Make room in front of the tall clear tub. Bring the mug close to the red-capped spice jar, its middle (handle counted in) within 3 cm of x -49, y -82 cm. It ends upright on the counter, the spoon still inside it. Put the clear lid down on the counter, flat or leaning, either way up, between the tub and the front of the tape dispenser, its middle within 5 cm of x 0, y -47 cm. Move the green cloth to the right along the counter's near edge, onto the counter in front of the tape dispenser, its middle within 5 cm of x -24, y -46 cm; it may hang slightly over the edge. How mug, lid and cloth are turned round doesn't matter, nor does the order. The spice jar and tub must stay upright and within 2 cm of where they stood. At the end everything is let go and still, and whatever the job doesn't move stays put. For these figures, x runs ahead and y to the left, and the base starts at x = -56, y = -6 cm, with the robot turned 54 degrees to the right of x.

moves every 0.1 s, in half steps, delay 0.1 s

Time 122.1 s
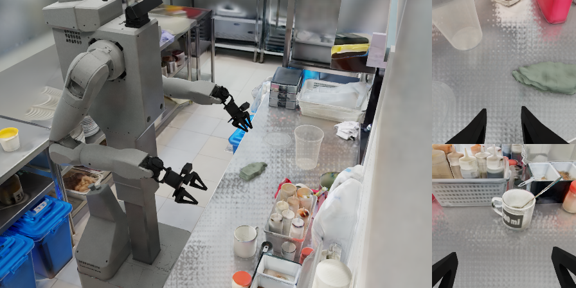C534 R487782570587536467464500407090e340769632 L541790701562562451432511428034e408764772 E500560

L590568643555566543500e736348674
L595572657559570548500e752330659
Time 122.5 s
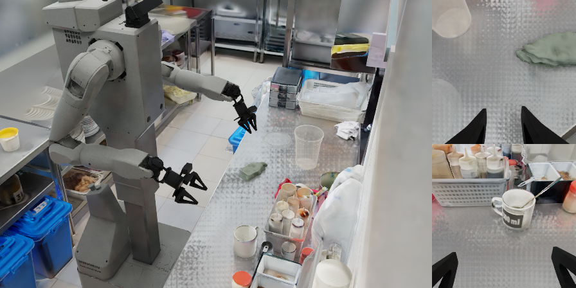C534 R487782570587536467464500407090e340769632 L546797707545574449418511443034e426756785 E500560

L609562694564570546500e745332589
L602548692558558540500e712350570
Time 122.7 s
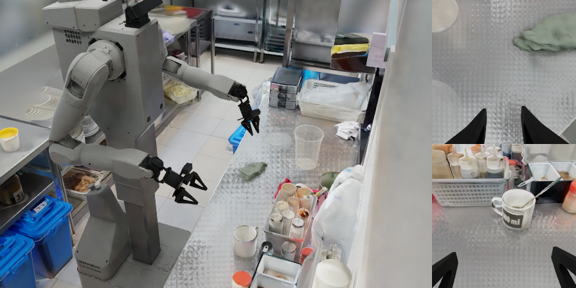C534 R487782570587536467464500407090e340769632 L549802709533580450411508454034e436751789 E500560

L594546683551546534500e675378545
L583550663545536528500e641408524
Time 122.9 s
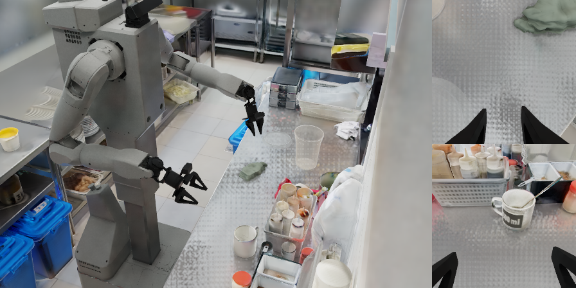C534 R487782570587536467464500407090e340769632 L553806715523586453406506465034e446745792 E500560

L566544629534524522500e602436511
L546536594525516514500e568462500
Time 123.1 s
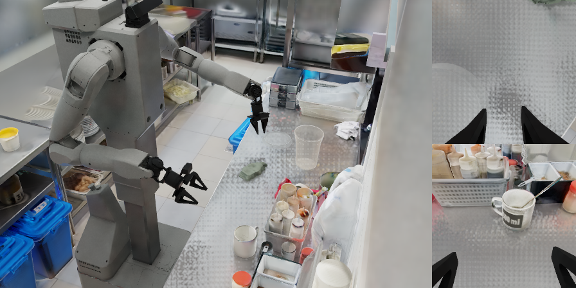C534 R487782570587536467464500407090e340769632 L556808721516589458404504472034e453741794 E500560

L531520559514508508500e540478498
L518500519
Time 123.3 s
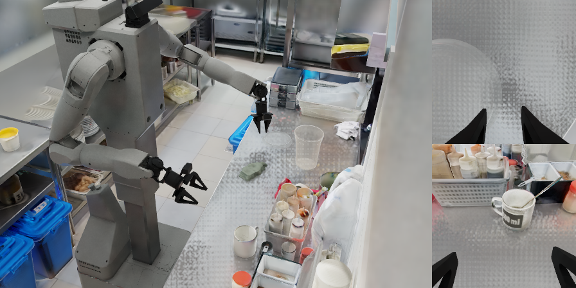C534 R487782570587536467464500407090e340769632 L561813732508594467402501478034e460737794 E500560

L500496489
L492506490
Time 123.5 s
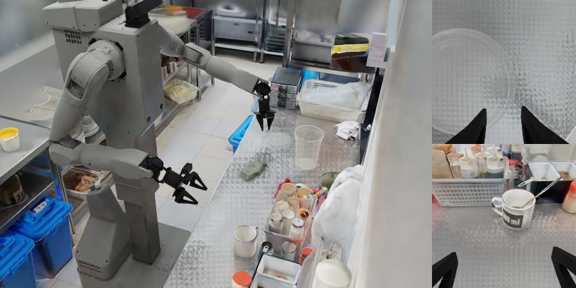C534 R487782570587536467464500407090e340769632 L564812734509594468403502477034e462735794 E500560

L490506491
L493504492
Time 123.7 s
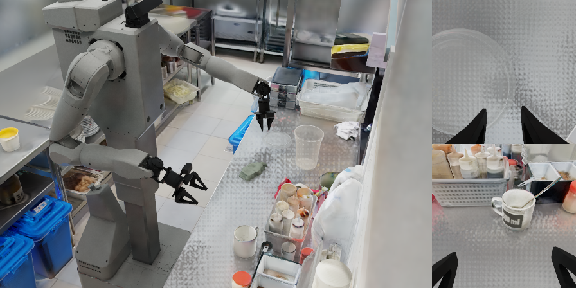C534 R487782570587536467464500407090e340769632 L563812734509594468403502478034e462735794 E500560

L495504493
L497504497
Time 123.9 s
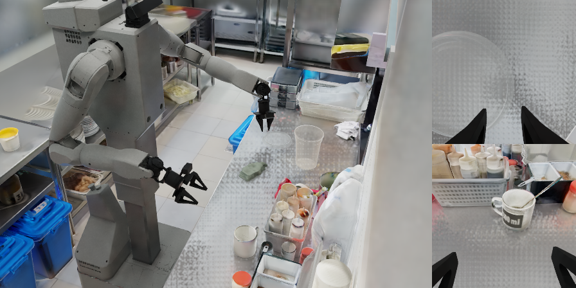C534 R487782570587536467464500407090e340769632 L563812733509594468402502478034e462736794 E500560

hold
hold
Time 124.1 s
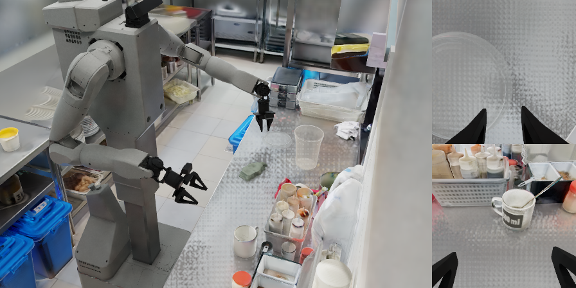C534 R487782570587536467464500407090e340769632 L563812733509594467402501478034e462736794 E500560

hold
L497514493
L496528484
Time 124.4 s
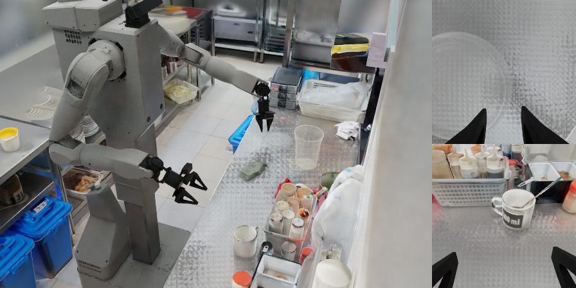C534 R487782570587536467464500407090e340769632 L563812733508594467402501478034e461736794 E500560

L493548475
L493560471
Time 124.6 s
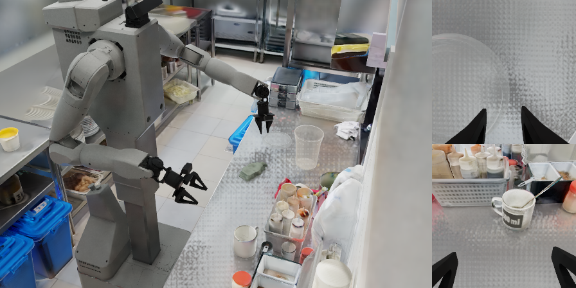C534 R487782570587536467464500407090e340769632 L562814732508594467402501478034e461737793 E500560

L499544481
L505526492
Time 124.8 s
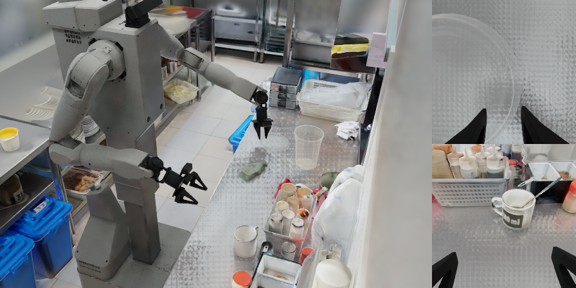C534 R487782570587536467464500407090e340769632 L560822728507594467402500479034e461741790 E500560

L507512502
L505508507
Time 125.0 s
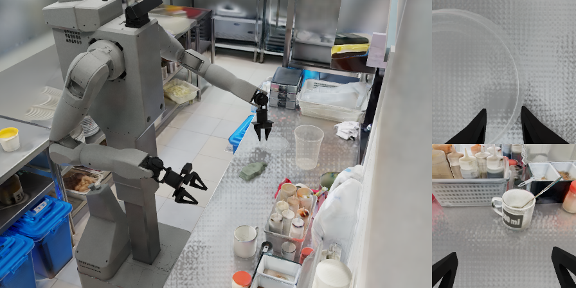C534 R487782570587536467464500407090e340769632 L561823727507594466402500479034e461742788 E500560

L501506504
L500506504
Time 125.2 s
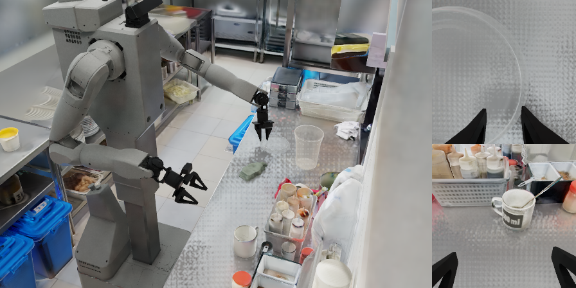C534 R487782570587536467464500407090e340769632 L561823727508594466402500479034e461742788 E500560

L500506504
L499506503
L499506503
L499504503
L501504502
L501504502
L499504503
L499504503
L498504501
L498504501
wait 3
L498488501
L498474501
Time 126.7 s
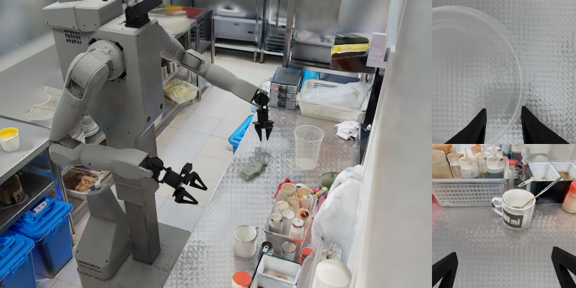C534 R487782570587536467464500407090e340769632 L562823727508594466402501479034e462742788 E500560

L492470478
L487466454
